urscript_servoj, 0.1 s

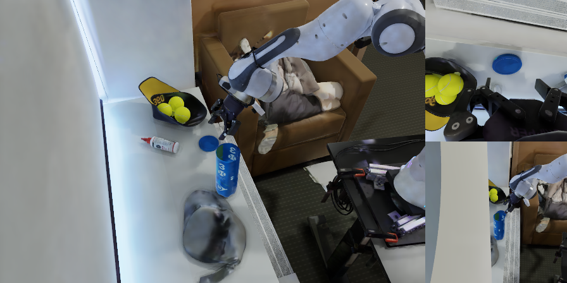R joints -39 40 11 -105 60 157 -106, 634 -317 66, 54 18 -82, -31 95 1, 88. Camera 748 521 973, -8 -65 -75, -99 12 0
servoj([-0.6891, 0.7029, 0.1887, -1.8312, 1.0480, 2.7400, -1.8455])
rq_move(0)

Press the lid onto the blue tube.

servoj([-0.6499, 0.7183, 0.1456, -1.8021, 0.9979, 2.7426, -1.7699])
